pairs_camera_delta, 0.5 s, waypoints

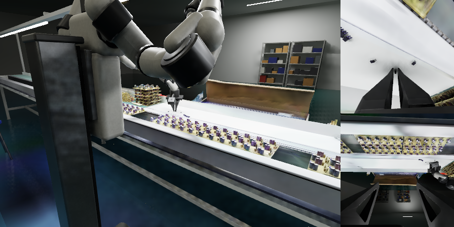R 120 -186 725, 34 69 64, -78 -17 61, 89. L 30 -24 1243, 3 92 38, -98 -6 21, 10. Camera 334, 0 -96 -28

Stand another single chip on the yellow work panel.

R: grip=-1 | L: position x=+0 y=-7 z=-2 rotation rx=-0.1 ry=+0.0 rz=-0.2 grip=-10
